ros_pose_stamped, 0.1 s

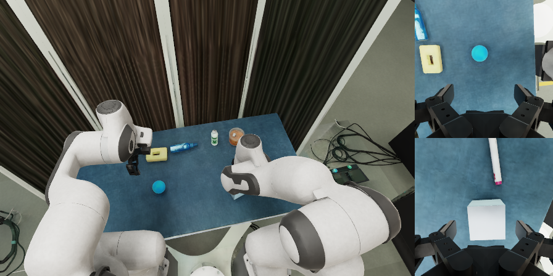R 308 -176 121, 1 -1 -100, -92 -38 -1, 85. L 323 246 301, -2 -1 -100, -100 0 2, 85. Camera -140 -4 1143, 56 -3 -83, -6 -100 -1
right_pose: {position: {x: 0.3084, y: -0.1763, z: 0.1214}, orientation: {x: 0.832, y: -0.555, z: 0.009, w: 0.003}}
right_gripper: {position: 0.0849}
left_pose: {position: {x: 0.3226, y: 0.2457, z: 0.3007}, orientation: {x: 0.706, y: -0.708, z: -0.002, w: 0.011}}
left_gripper: {position: 0.0850}

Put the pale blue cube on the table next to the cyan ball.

right_pose: {position: {x: 0.3025, y: -0.1683, z: 0.1025}, orientation: {x: 0.840, y: -0.543, z: 0.002, w: 0.003}}
